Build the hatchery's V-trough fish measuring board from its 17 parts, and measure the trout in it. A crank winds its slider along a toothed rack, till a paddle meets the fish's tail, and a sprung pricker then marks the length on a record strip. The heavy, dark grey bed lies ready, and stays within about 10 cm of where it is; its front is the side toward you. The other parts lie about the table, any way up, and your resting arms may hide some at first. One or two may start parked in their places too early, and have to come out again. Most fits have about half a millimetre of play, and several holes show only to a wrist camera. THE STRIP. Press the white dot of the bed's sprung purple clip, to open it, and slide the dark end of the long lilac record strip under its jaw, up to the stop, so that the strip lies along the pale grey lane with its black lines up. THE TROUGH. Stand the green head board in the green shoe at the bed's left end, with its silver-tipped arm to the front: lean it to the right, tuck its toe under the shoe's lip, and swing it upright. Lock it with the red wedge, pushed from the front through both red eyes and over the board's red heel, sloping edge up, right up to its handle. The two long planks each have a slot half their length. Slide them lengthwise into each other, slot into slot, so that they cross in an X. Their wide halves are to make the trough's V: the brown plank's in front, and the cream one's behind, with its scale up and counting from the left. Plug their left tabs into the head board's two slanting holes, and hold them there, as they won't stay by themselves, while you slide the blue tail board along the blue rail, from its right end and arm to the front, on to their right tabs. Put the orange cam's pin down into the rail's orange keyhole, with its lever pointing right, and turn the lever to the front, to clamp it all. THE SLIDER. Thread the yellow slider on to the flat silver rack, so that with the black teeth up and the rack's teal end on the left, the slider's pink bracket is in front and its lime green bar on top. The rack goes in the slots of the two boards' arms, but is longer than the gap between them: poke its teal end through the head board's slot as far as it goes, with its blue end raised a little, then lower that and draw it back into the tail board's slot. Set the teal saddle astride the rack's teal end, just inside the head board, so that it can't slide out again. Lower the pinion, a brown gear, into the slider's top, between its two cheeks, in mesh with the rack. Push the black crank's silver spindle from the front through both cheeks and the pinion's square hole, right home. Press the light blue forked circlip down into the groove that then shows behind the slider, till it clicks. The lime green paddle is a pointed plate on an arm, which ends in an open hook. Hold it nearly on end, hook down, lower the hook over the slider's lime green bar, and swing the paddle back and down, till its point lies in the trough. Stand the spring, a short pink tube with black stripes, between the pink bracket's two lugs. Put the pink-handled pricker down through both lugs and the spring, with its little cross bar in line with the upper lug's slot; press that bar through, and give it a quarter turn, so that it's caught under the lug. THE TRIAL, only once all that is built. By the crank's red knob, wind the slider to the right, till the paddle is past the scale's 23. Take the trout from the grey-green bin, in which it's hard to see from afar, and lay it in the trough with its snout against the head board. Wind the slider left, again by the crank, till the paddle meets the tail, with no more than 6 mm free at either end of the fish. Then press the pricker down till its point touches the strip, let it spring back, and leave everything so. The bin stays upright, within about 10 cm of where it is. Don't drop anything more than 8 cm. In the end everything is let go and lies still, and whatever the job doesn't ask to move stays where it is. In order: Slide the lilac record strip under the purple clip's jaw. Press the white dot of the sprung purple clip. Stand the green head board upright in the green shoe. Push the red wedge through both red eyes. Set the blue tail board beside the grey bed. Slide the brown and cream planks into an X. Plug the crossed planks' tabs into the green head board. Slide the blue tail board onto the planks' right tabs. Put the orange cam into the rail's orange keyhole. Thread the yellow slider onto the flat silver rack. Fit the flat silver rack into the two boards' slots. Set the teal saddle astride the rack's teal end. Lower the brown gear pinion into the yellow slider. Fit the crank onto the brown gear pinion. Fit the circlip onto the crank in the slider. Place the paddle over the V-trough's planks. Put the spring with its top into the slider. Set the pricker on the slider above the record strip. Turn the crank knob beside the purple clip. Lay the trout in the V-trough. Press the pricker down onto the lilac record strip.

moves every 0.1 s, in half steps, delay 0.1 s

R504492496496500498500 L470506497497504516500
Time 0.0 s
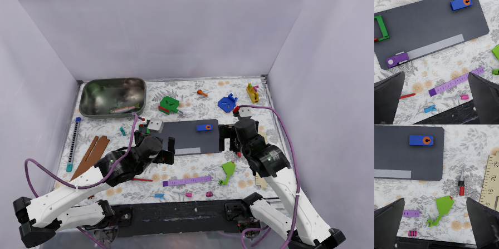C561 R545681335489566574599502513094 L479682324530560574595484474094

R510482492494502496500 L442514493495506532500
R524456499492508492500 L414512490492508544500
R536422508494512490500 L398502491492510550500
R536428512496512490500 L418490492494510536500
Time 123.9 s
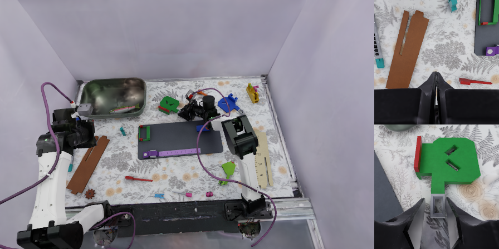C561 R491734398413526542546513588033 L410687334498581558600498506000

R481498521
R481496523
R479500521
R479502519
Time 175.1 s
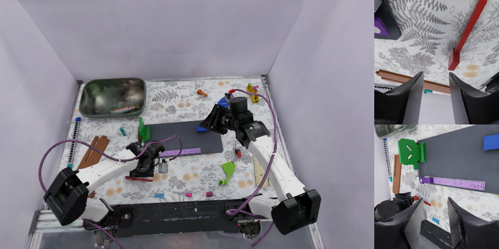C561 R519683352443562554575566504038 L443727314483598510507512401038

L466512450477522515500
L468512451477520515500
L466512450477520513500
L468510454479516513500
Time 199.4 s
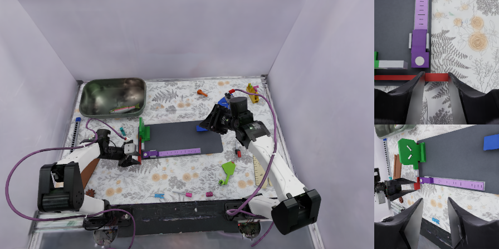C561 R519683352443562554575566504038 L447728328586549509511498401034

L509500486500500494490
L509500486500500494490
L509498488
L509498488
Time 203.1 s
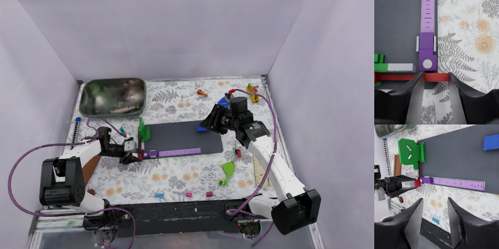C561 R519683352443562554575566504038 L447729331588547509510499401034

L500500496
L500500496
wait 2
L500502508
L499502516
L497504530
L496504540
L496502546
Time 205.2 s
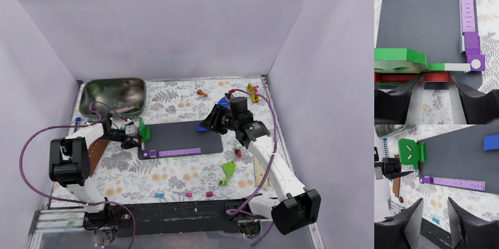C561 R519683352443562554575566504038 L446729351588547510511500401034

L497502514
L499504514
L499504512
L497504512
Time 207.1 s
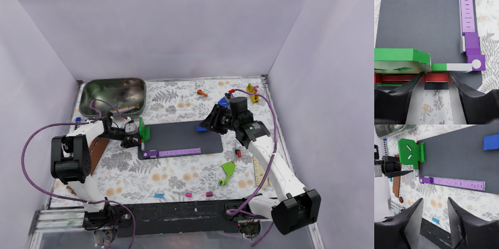C561 R519683352443562554575566504038 L446729352588547507510496401034

L500502500500500500527
hold
L500500496
L500500496
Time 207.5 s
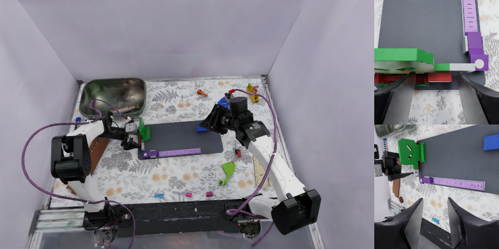C561 R519683352443562554575566504038 L445730352588546508510498401062

L500500496
L491494488496502500500
L481488477494504500500
L465470472490504500500
L453456470490504498500
L449426472490504498460
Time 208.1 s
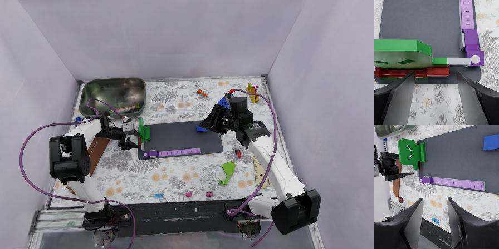C561 R519683352443562554575566504038 L442727352588546507511496401062

L449404470490504498460
L457384468490504500460
L464376464490504500476
L480406465487502513481
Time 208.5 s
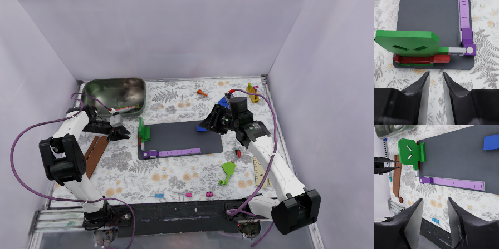C561 R519683352443562554575566504038 L433713353589545509512496401013

L489438467487498527494
L506474454484492539500
L514490449484486547500
L520500449486478549500
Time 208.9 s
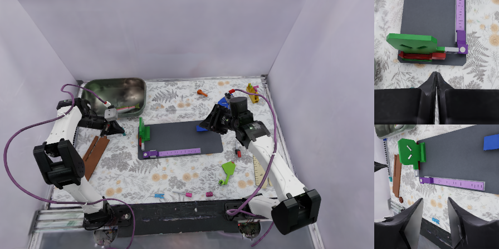C561 R519683352443562554575566504038 L432703351585552510516493401000

L518510457488470549500
L509518470492460546500
L503520482496454542500
L500518492502448534500
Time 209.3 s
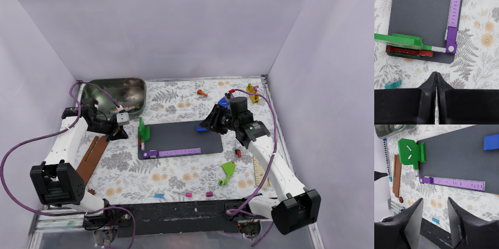C561 R519683352443562554575566504038 L438701343573567515527492404000

L500514504507446528500
L502512510513444523500
L503510518517442517500
L503510524520442509500
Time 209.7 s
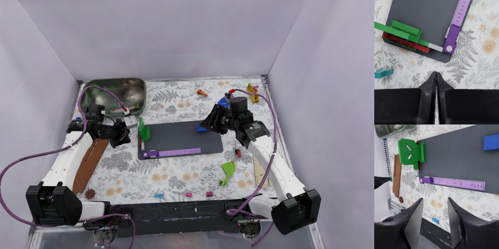C561 R519683352443562554575566504038 L441703340561573529546496411000

L503508530524440503500
L504510538528442495500
L508514544532442491500
L512522553537444484500
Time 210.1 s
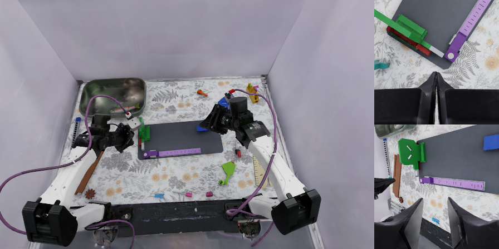C561 R519683352443562554575566504038 L444706339553571546565500424000

L515528559541446480500
L508542550537456482500
L502548540531466485500
L496542534529472489500
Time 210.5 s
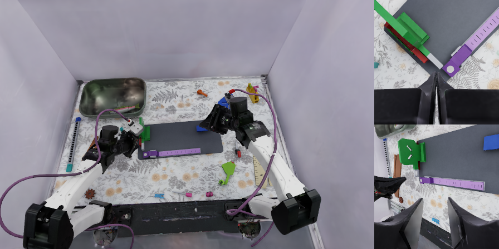C561 R519683352443562554575566504038 L447717340549564560578500437000

L496520534526480495500
L495518530522484497500
L493516528518486501500
L489524520514486501500
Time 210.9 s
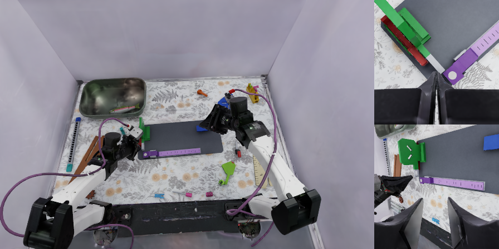C561 R519683352443562554575566504038 L447724341548559565581499442000

L487526515512488503500
L485520515512488503500
L485514517512490505500
L485512517510490504500
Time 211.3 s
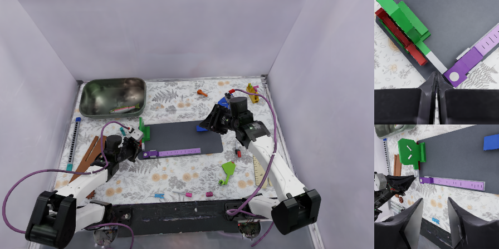C561 R519683352443562554575566504038 L447729341547559566582498443000

L487512517510490504500
L485516515508490506500
L483516513508490506500
L483510513508490504500
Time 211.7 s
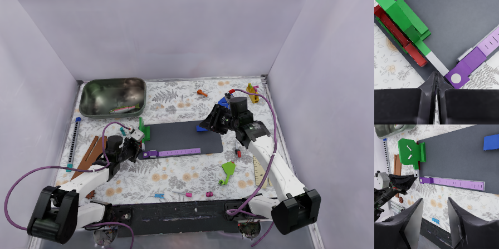C561 R519683352443562554575566504038 L447731342547559566582498443000

L483506513510492504500
L485500513510492504500
L485498511510492504500
L485498511510492504500
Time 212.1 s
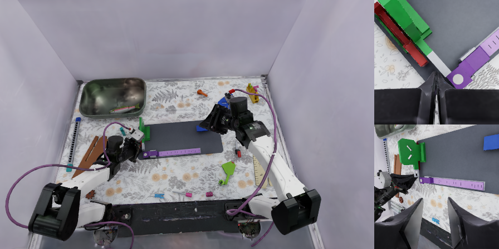C561 R519683352443562554575566504038 L447733342547559565582498443000

L486498509510492504500
L486498509510492504500
L488496509508492504500
L492492510506494502500
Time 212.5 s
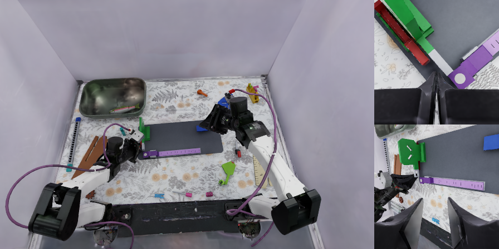C561 R519683352443562554575566504038 L446733342545559567583500445000

L496492508
L500494504
L500496502
L502496500
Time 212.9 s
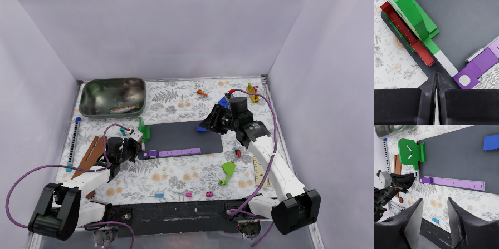C561 R519683352443562554575566504038 L445733343543558570584502447000

L502496500
hold
hold
hold
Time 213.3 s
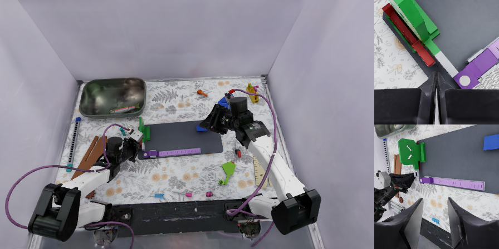C561 R519683352443562554575566504038 L445733343543557570585502447000

hold
L502500504
L502500508
L501500514
L501498520
L503498520
L503494522
L505496522
L503496520
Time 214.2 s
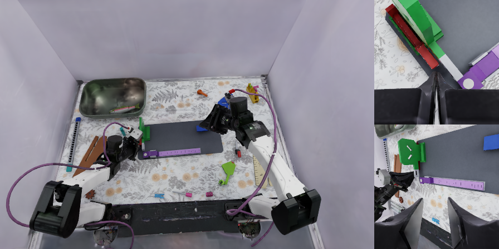C561 R519683352443562554575566504038 L445733345542558570585502448000

L505496516
L507494512502506498500
L508494510502506498500
L508496510502506500500
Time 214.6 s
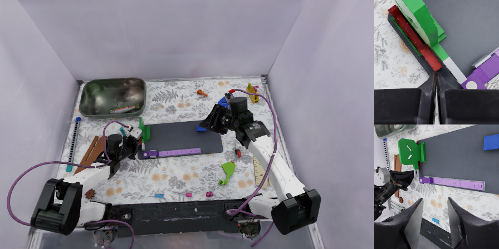C561 R519683352443562554575566504038 L444733346542558570586501448000

L508496510
L506494508
L506492508504504500500
L506490508506504500500
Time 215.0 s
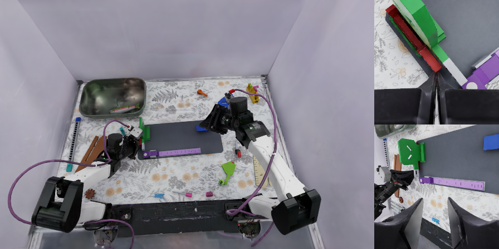C561 R519683352443562554575566504038 L444734346542559569585500448000

L506490508506504498500
L506490508
L506490508
L506490508
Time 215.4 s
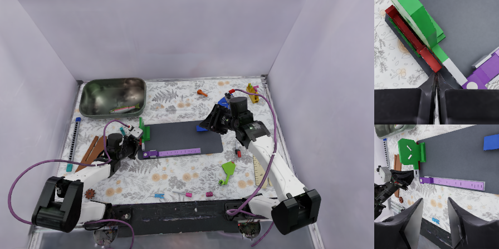C561 R519683352443562554575566504038 L444734346543559568585501447000

L504490506
R509508528506510492540 L504490494502500498500
R515516557511518484540 L503488480500500500500
R519520569513522481532 L503488472498500500500
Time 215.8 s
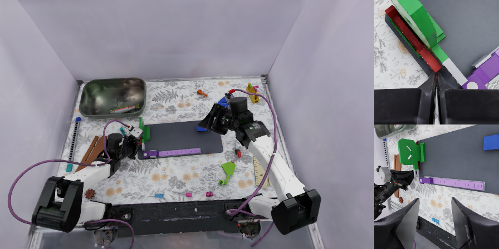C561 R520684353444562555576565503063 L444734346543559568584501446000

R522524585515526477505 L498486460
R524518595519528477500 L496492446492498500500
R524508599523528477500 L493504436488498501500
R525508603525528475500 L475516425474490505500
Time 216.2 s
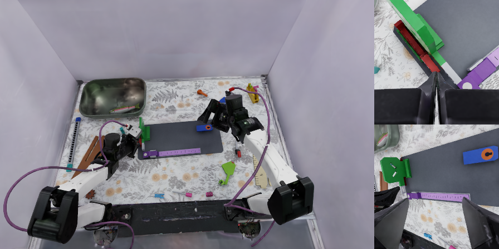C561 R523691362458567561582557494081 L445725347545552573584504446000

R527510603525530473500 L458528418460482508500
R526506597525528473500 L450536416454476510500
R530508597523530473500 L437516437454468510500
R534508598525530473500 L424496456455460510500
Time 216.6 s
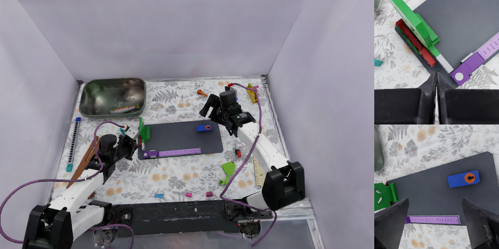C561 R527697374475568569587547487081 L444720342544554571584502446000

R532504592523528475500 L421492466457458510500
R534506590523530473500 L420490460455456510500
R536506590523532471500 L418494450454456510500
R534502582523530473500 L420502446454458510500
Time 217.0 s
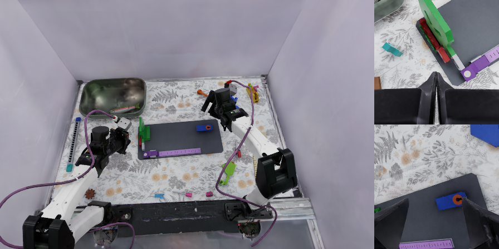C561 R531703386492566575590537478081 L437710344534559573591500458000

R536506578523530473500 L419496442454456510500
R541506576523532471500 L421496434452456510500
R537502572523530473500 L423500432452458508500
R539504570523532473500 L421498428452456508500
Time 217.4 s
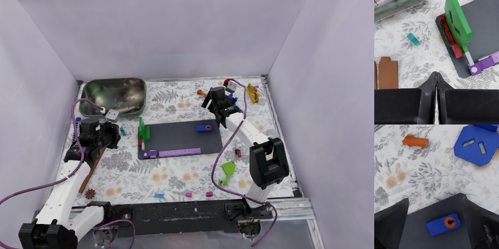C561 R536709395509562578591527468081 L428700345522565573596499472000

R541506566523532473500 L422498420450456506500
R541502562521532473500 L428500419450456506500
R541504558521532473500 L431490423456458506500
R542504554521532473500 L433486425460458504500
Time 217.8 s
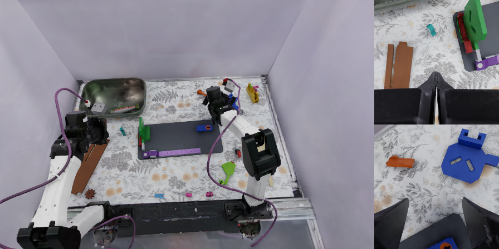C561 R541714403526555579589518458081 L419690343511570571599498487000

R542504550521532473500 L435484429462460504500
R552512550521538469500 L451504434466468502500
R562520551522542467500 L469528437466476502500
R550510538519536473500 L483548439466482502500
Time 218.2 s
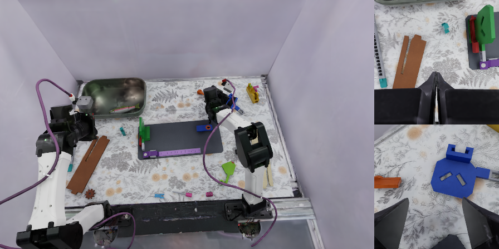C561 R546720409543547578584510447081 L412681341502572569600498500000

R555512533517536473500 L487548443468484503500
R553506528517534473500 L486544449472486503500
R551500530519532475500 L486542451472486503500
R549508526515528479500 L490538455474488501500
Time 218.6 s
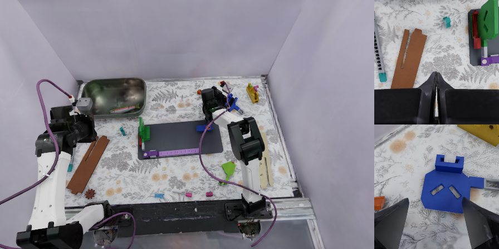C561 R551726414557537573578504437081 L411682339500575566600498502000

R549508518509524482500 L492534462478490501500
R543500518509520486500 L495528470484494499500
R539496516508516490500 L499520480490498500500
R531496513506514492500 L501512488494500500500
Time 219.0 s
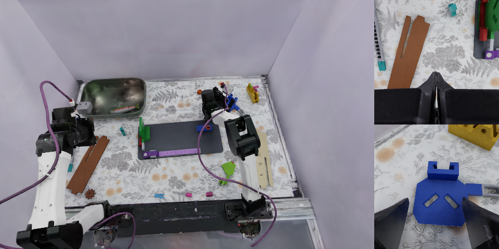C561 R556730417565531570573500432081 L410686335497580560600499507000

R528498511504512492500
R526502511504512492500
R526502509502510492500 L500496504
R526504509502510492500 L502496504
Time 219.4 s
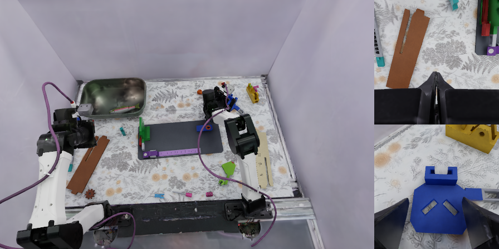C561 R558731418567529569572500430081 L410687334497582557600499507000

R524498507502510492500 L500496504
R520494505504510494500 L500496504
R516490503504508494500 L500496504
R514490503504508496500 L500496504
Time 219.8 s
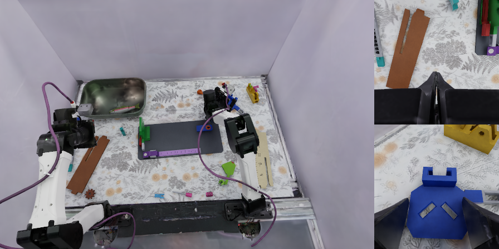C561 R560733419567529568571499430081 L410687334497582557600499507000

R514490503502508496500 L500496504
R514492501502508496500 L500496504
R514494501502508496500 L500496504
R512500497500506496500 L500496504
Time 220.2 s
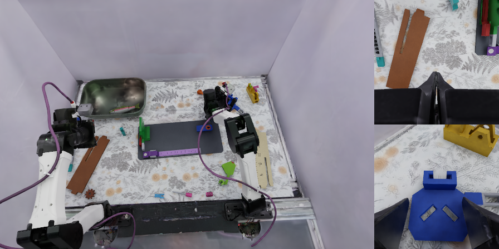C561 R560731420569527567570500429081 L410687334497582557600499507000

R506502498 L500496502
hold
hold
hold
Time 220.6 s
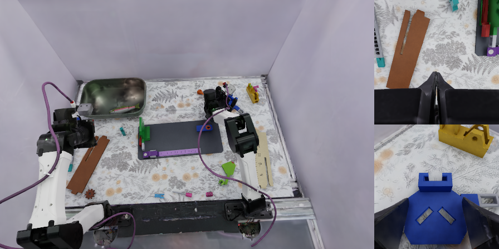C561 R562732419571526566568499427081 L410687334496582558600499507000

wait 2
R504502508
R509502516502496502500
R517506523
R523510523
R519512525
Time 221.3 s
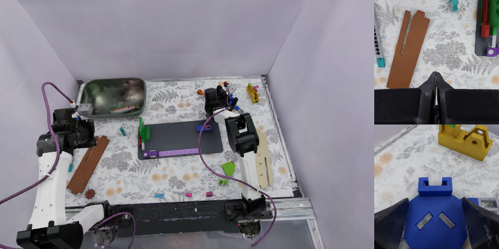C561 R564731421572525565568499426081 L410687334496581558600499507000

R507510520500494502500
R501508520500494502500
R499506518500494504500
R503506520500494504500
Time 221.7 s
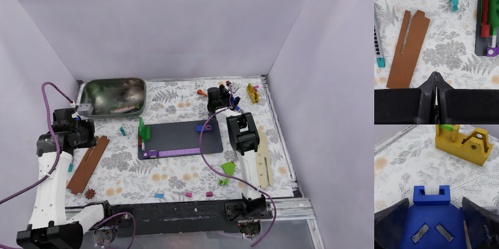C561 R567733423572525564567498426081 L410687334496581558600499507000

R507508518500494504500
R507510514500494504500
R502512510498494502500
R496508510500494504500
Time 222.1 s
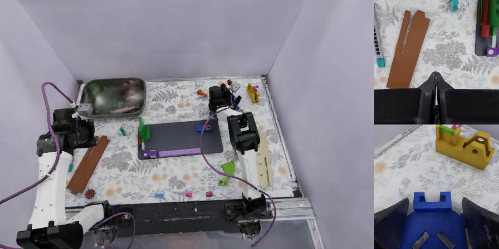C561 R569733424572525564567498425081 L410687334496581558600499507000

R492506510500494504500
R490504510500494504500
R492506508500494504500
R492508504500494502500
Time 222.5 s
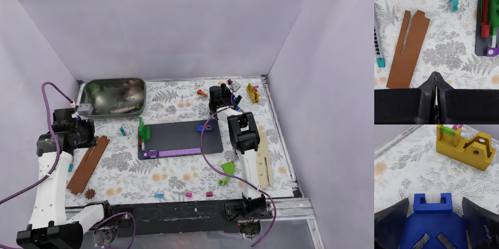C561 R569733425572525565567499426081 L410687334496581558600499507000

R494508502
R496506500
R498504498
R500504496
